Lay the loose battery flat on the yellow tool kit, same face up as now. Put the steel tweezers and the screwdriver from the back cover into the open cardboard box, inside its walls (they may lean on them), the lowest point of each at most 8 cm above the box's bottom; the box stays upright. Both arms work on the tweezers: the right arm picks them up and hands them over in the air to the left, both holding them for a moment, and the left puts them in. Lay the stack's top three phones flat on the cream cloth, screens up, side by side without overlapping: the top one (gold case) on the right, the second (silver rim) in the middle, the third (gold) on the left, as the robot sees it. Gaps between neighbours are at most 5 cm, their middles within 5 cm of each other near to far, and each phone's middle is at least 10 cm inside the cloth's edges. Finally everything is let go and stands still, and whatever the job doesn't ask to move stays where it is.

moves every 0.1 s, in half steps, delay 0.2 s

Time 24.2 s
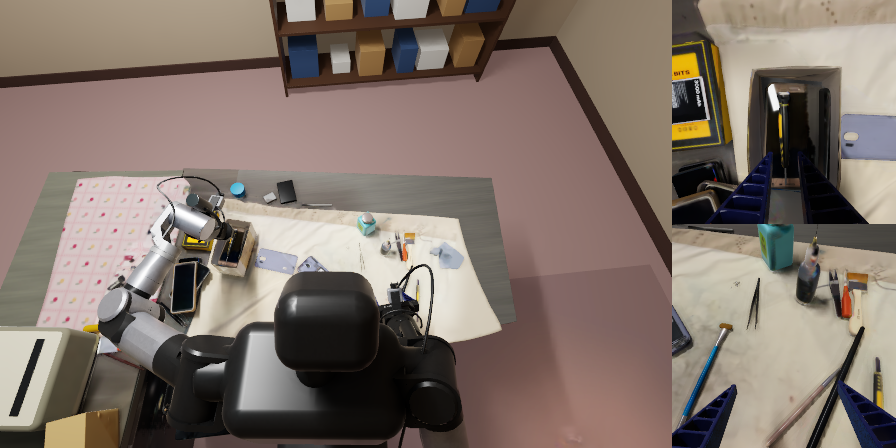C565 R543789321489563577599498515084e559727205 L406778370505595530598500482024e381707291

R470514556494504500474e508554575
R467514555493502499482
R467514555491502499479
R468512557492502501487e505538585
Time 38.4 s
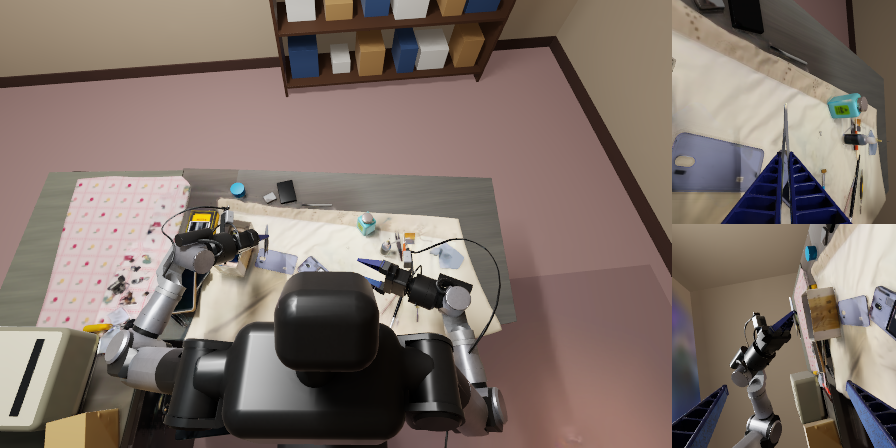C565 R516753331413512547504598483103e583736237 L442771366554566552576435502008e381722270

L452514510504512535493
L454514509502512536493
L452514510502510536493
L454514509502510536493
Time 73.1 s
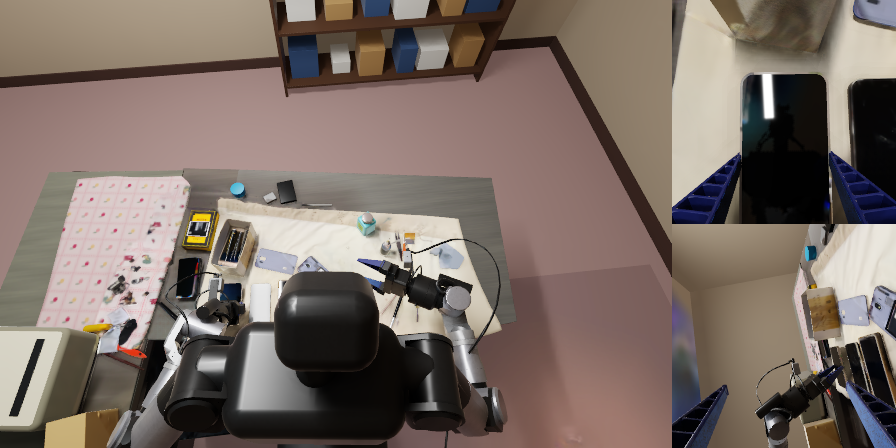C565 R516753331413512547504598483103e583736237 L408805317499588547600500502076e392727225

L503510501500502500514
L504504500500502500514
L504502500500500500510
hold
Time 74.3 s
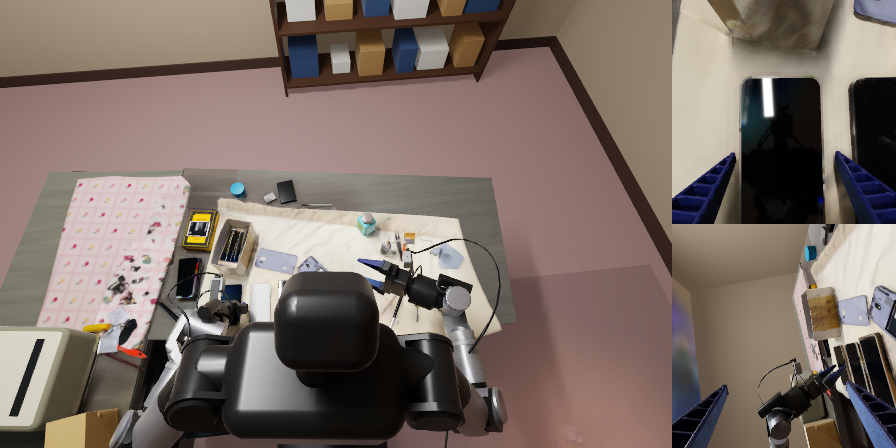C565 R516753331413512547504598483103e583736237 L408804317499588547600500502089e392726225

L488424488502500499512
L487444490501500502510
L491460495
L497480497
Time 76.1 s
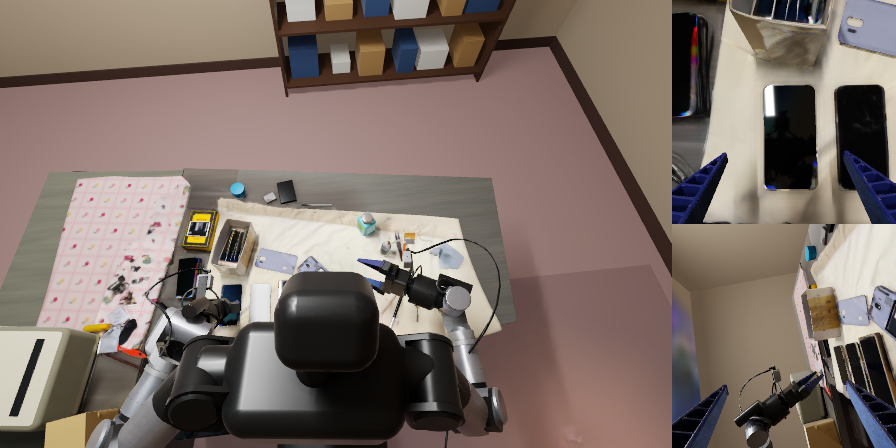C565 R516753331413512547504598483103e583736237 L406786315499588547600500502103e386718223

done
